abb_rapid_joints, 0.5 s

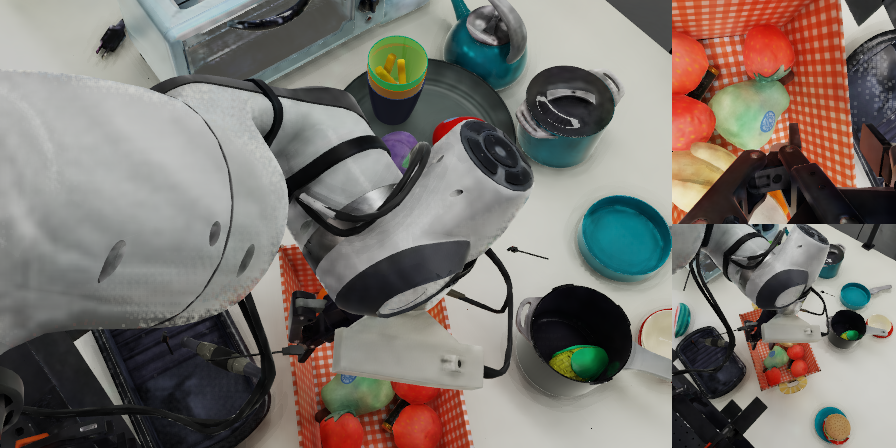R joints -20 19 13 -125 0 122 -59, 442 -42 128, -39 11 -91, -71 60 38, 49. Camera 280 -258 960, 28 35 -89, 78 -63 0
MoveAbsJ [-19.8,19.3,12.7,-125.5,0.0,121.9,-58.5], vmax, fine, tool0;
g_MoveTo 49.4;

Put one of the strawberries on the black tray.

MoveAbsJ [-23.5,25.7,9.5,-117.5,-3.1,117.4,-66.6], vmax, fine, tool0;
g_MoveTo 49.9;
